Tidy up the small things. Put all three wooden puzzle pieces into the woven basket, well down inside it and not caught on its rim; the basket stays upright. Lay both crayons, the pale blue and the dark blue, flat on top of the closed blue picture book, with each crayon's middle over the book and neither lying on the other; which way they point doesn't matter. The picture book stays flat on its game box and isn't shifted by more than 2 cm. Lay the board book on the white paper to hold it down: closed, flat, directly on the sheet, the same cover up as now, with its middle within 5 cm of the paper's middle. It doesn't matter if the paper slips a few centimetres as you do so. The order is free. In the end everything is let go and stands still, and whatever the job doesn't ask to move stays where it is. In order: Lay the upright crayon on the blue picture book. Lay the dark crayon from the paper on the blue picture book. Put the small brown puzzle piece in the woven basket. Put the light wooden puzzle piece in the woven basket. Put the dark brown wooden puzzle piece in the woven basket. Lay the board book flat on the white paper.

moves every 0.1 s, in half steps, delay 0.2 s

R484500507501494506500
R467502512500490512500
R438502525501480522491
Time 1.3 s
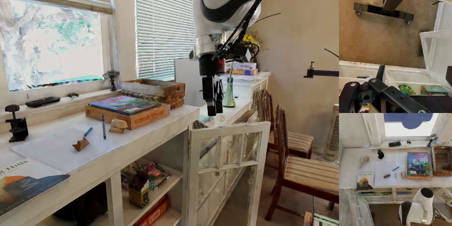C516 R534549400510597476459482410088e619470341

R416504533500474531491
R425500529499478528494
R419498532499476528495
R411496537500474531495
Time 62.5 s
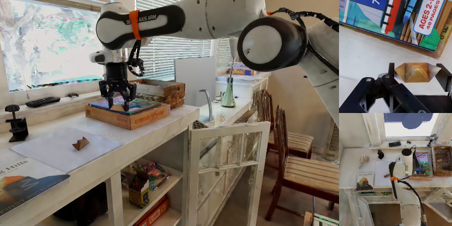C516 R453556448498600509595505468063e556498377

R539462559516496505490
R543462560515498507490
R546460562516496505490
R551458569517496506490
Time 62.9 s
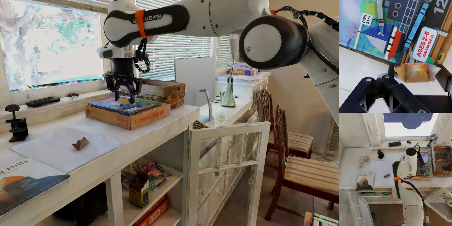C516 R457551459495598517595510471063e558497379

R547464553513498506490
R548464556513498506490
R549462558514496504490
R552458568516496505490
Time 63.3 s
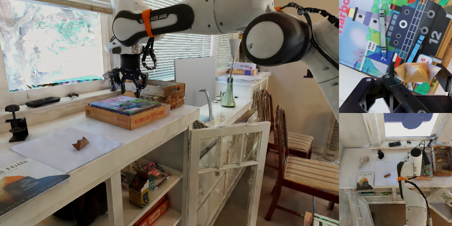C516 R461547470492597525595515473063e561496380

R546466552513498506490
R546466555513498506490
R548464560516496505490
R549460568517496506490
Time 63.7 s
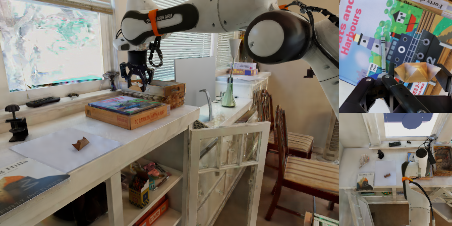C516 R466542481489594532595519476063e563495382

R545468553513496506490
R542470557513498506490
R541472563515496507490
R542472573517496506490
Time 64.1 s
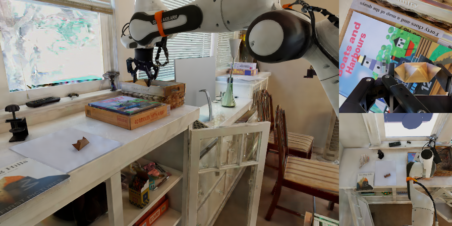C516 R470539491487592538595522479063e565494383

R537478558514498504490
R533484565514498504490
R526488572516498505490
R524490586519496507490
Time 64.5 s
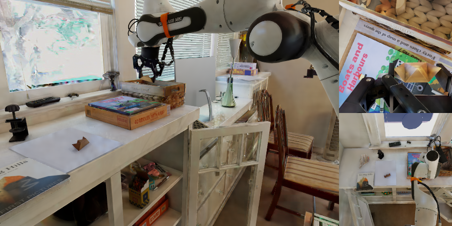C516 R474535501484588544595526483063e567494385

R520492574515498507490
R519492580515498507490
R516490585516498508490
R513490597518496509490
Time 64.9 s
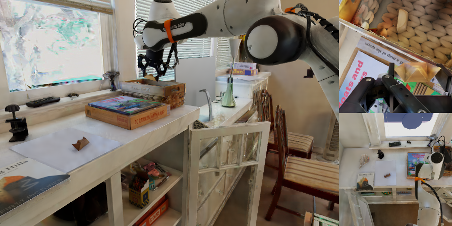C516 R478536511482585550595528486063e567497389

R509490581515498507490
R507494584516496508490
R504496589517496511490
R503496598519496512490
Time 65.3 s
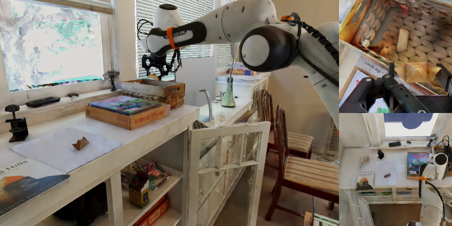C516 R480536523480580556595531490063e567502394

R504496580515498509490
R496514575514498511490
R487530570516498512490
R481546573518496513490
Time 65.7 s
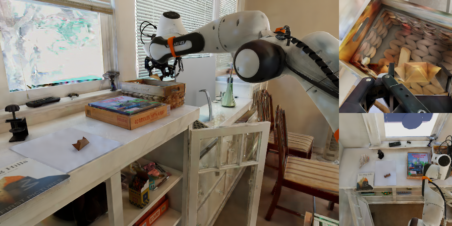C516 R481539536478574563594533494063e566510400

R487534555514498511490
R489544545513498510490
R491544534513500510490
R490542527511500509490
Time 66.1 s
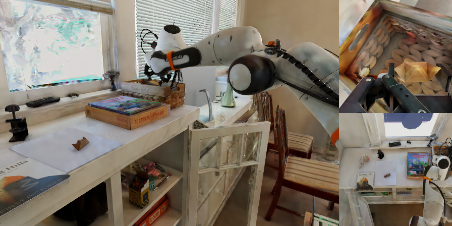C516 R479547542475570567593536498063e564517404

R497544520505502508490
R503540514501504506490
R505530510500504504490
R508520510499506506490
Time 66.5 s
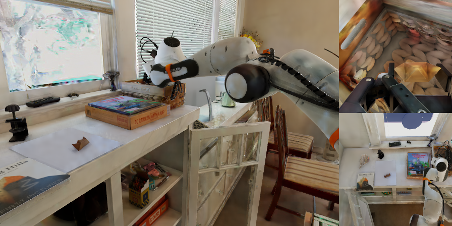C516 R476557545472568568593537501063e563522406

R508512510499506506490
R508508510500506507490
R508506510500506507490
R508506510500506507490
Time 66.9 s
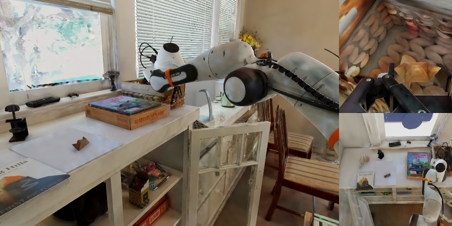C516 R476561545473569567593536500063e563524406

R509506508500506507490
R509504508500506507490
R511498509500506507490
R511494509500506507490
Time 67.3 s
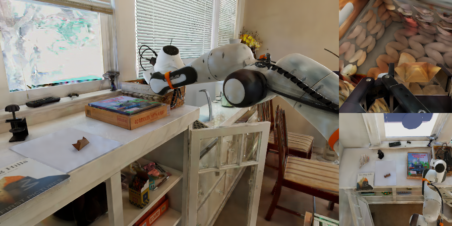C516 R476564545473569567593536501063e563525406

R512490507500506507490
R511488509500506507490
R510488506500506507490
R510488506500506507490
R509490505500506507490
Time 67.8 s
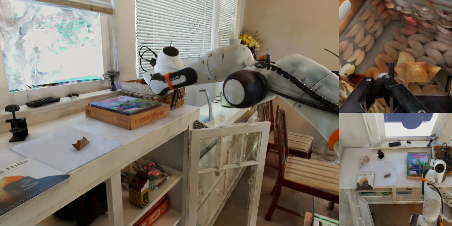C516 R476564545473569567593537500063e563525407

R508492503
R504496498
R502498497
R501500494
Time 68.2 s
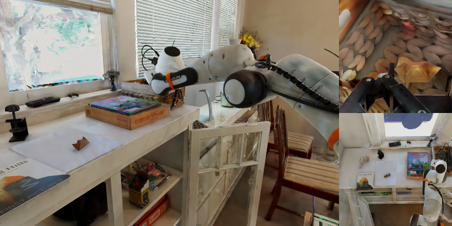C516 R477563547473567568592539498063e563525407

R501500494
R500500493
R499500494
R499500494
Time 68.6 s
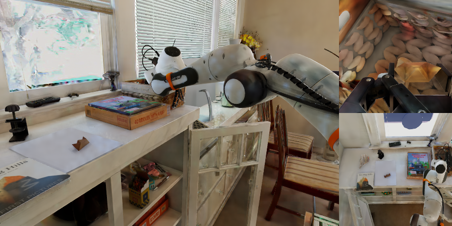C516 R477563547473568568592539498063e563525407

hold
hold
hold
hold
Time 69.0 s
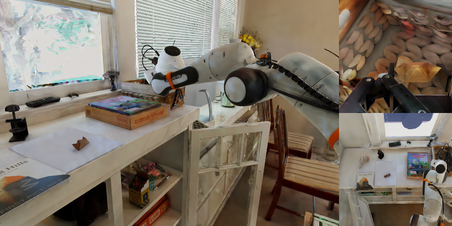C516 R477563546473568568592539498063e564524406

R499500502501498498514
R499498502501498498514
R499498502500500500514
R499498502500500500508
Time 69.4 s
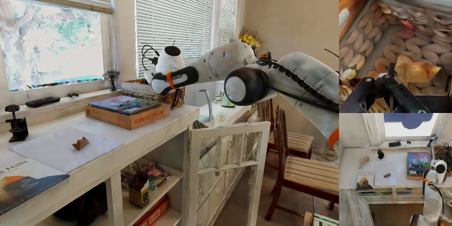C516 R478563546473568568592539498072e564524406

hold
hold
R499472502502500501500
R499446502504498500500
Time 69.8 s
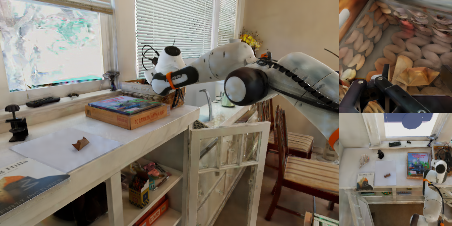C516 R478563546473568568592539498076e564523406

R504402493503498499500
R511370486498498499500
R518368452488498493500
R522374422479498489500
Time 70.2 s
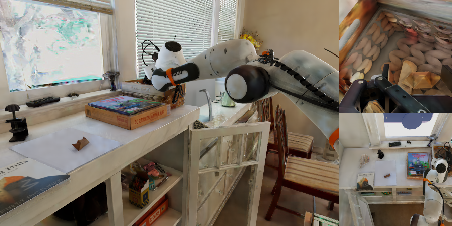C516 R478550545472566569591541498076e565518404

R516418402475498487500
R509458390477498488500
R502494386477496488500
R504516406480498490500
